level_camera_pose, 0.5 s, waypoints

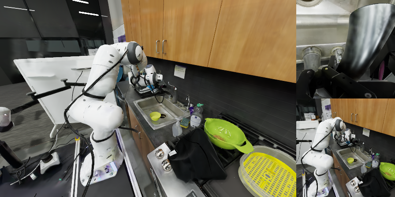R 97 464 1060, 29 85 43, -53 -23 81, 88. Camera 760, -2 47 88, 100 4 0
R524616515529585543447477581088

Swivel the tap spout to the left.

R525614518529585544448475582088
